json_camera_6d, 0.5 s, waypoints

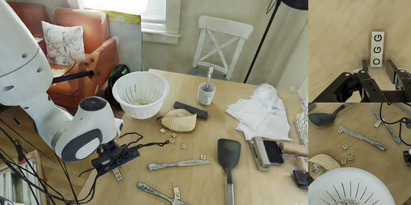R -157 251 709, 1 73 69, -85 36 -37, 35. Camera 686, -1 -72 -69
{"arm": {"position": [-0.157, 0.251, 0.709], "rotation": [0.521, 0.583, -0.623, -0.853, 0.363, -0.374], "gripper": 0.035}}

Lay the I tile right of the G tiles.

{"arm": {"position": [-0.107, 0.187, 0.717], "rotation": [0.519, 0.587, -0.621, -0.855, 0.364, -0.371], "gripper": 0.035}}
